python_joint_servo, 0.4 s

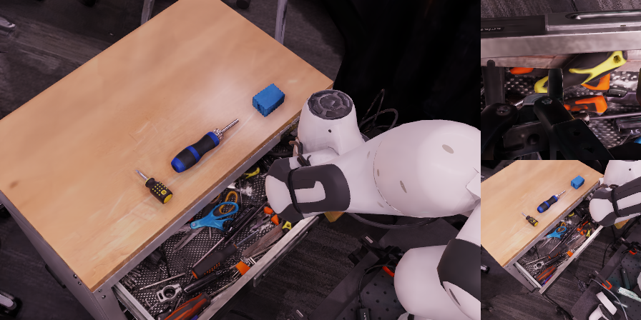R joints -48 -20 52 -166 32 151 -25, 342 -22 8, 3 -1 -100, 1 100 -1, 46. Camera 23 464 1088, 38 -36 -85, -68 -73 0
arm.servo_j([-0.833, -0.342, 0.907, -2.893, 0.554, 2.631, -0.436])
arm.gripper.move(0.046)

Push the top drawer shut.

arm.servo_j([-0.689, -0.395, 0.919, -2.980, 0.654, 2.599, -0.431])
arm.gripper.move(0.047)
